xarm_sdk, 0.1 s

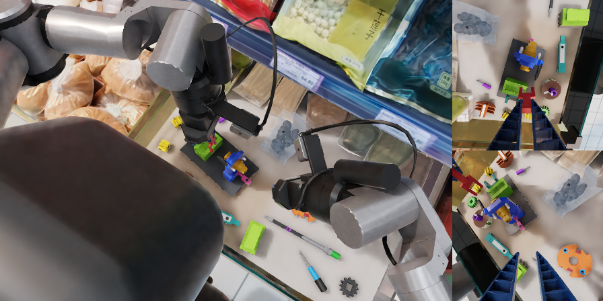R 321 -119 156, 10 48 -87, 71 -65 -28, 24. L 327 68 180, -4 -19 -98, -98 -18 7, 12. Camera 112 -112 886, 28 18 -94, 54 -84 0
right.set_servo_cartesian([321.2, -118.5, 155.7, -162.4, -23.9, 40.5])
right.set_gripper_position(202)
left.set_servo_cartesian([327.4, 68.3, 179.7, 175.7, -10.2, -79.1])
left.set_gripper_position(98)

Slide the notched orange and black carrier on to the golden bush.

right.set_servo_cartesian([315.9, -163.3, 161.0, -154.0, -23.1, 23.0])
right.set_gripper_position(191)
left.set_servo_cartesian([331.0, 35.4, 182.1, 178.9, -4.0, -93.6])
left.set_gripper_position(0)
